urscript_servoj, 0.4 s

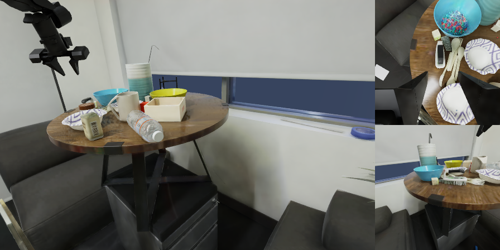R joints 22 106 101 -60 -8 -17, 403 188 185, 34 28 -90, 65 -76 1, 49. Camera 76 -619 230, 74 56 -36, 59 -81 -5
servoj([0.3828, 1.8562, 1.7702, -1.0488, -0.1392, -0.2996])
rq_move(109)

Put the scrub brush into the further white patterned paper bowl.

servoj([0.3966, 1.9924, 1.7392, -0.8891, -0.1548, -0.3159])
rq_move(108)
